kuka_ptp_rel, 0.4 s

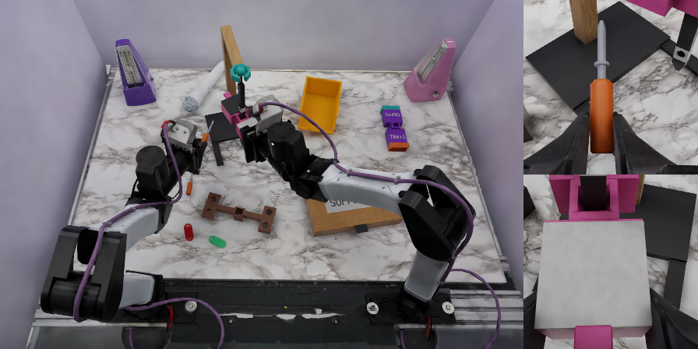R joints 51 103 67 21 20 5, 379 72 170, 83 48 -27, 50 -86 0, 50. L joints -8 73 23 45 17 1, 367 201 153, 89 -43 -11, -44 -90 0, 13. Camera -175 60 936, 50 -1 -87, 0 -100 1

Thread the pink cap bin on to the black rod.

R: PTP_REL {A1 -0.32, A2 -0.68, A3 1.81, A4 -2.85, A5 -0.94, A6 0.33}
R: GRIP(38.4)
L: GRIP(0.0)
